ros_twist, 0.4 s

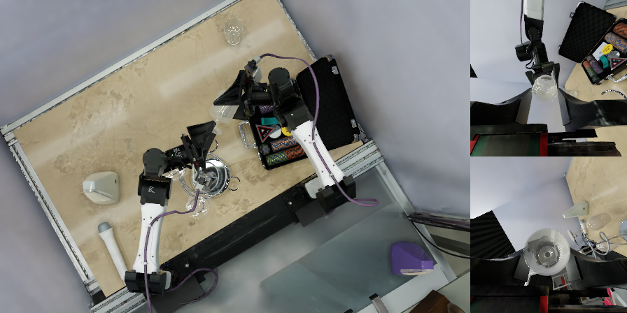R 374 -161 363, 54 81 -23, -38 -1 -92, 66. L 326 -103 384, -16 -99 -6, -25 10 -96, 59. Camera 174 -78 1572, 5 -4 -100, -52 -86 1

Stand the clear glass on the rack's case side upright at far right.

right_twist: {linear: {x: 0.003, y: 0.001, z: 0.002}, angular: {x: 0.00, y: -0.02, z: 0.00}}
right_gripper: {position: 0.054}
left_twist: {linear: {x: -0.001, y: 0.001, z: 0.006}, angular: {x: -0.02, y: -0.02, z: 0.00}}
left_gripper: {position: 0.081}
